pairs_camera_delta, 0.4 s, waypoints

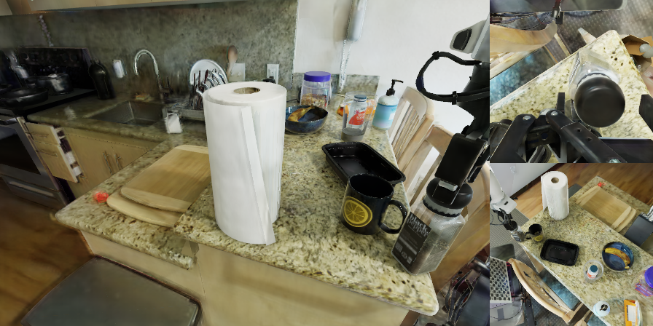R 301 36 341, 4 85 52, -81 33 -48, 74. Camera 388, -3 -85 -52

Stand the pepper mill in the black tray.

position x=+2 y=+15 z=+12 rotation rx=+0.3 ry=+0.2 rz=+0.4 grip=+1
